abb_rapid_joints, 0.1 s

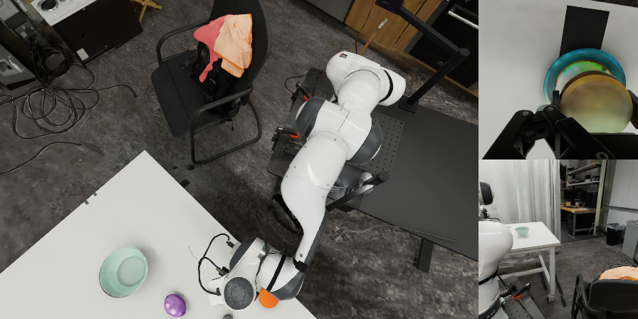R joints 81 53 0 -70 0 122 0, 747 -116 46, 0 0 -100, 17 99 0, 66. Camera 679 -147 1062, -32 -14 -94, -42 91 0
MoveAbsJ [81.2,52.8,-0.2,-70.0,-0.2,122.5,-0.1], vmax, fine, tool0;
g_MoveTo 65.6;

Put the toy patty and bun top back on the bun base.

MoveAbsJ [81.8,52.6,-0.1,-70.5,-0.3,122.8,0.6], vmax, fine, tool0;
g_MoveTo 25.0;
